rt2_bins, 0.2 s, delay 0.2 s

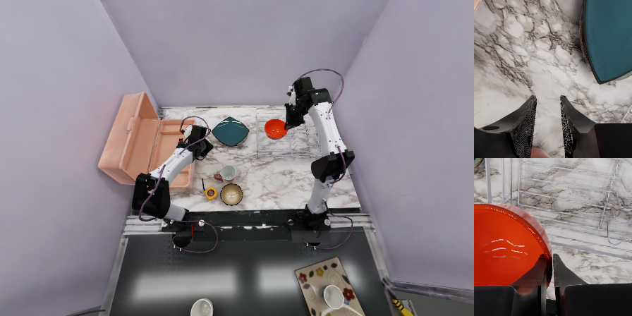R 399 -197 248, 38 21 -90, 11 -98 -18, 6. L 364 194 117, 66 -1 -75, 50 -74 45, 26. Camera -167 41 950, 49 0 -87, -1 -100 0

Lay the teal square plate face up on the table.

0 127 112 128 127 131 110 255 129 119 124 116 124 138 181
